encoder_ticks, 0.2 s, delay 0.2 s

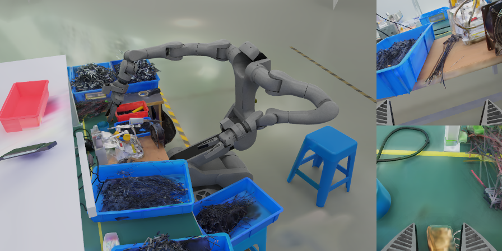R joints 5 -29 -83 -42 107 -64 -25, 763 -261 27, 46 1 -89, 3 -100 0, 59. L joints 168 45 -24 -165 -26 19 35, 364 267 46, 93 2 -37, -10 -95 -31, 119. Camera 888 1480 1112, -28 -77 -56, -94 34 0
2104,1716,1101,1570,3263,1315,1766,59,3957,2560,1779,175,1751,2269,2447,119

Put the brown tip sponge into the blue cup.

2099,1717,1101,1570,3263,1318,1763,48,3957,2560,1779,175,1751,2269,2447,118
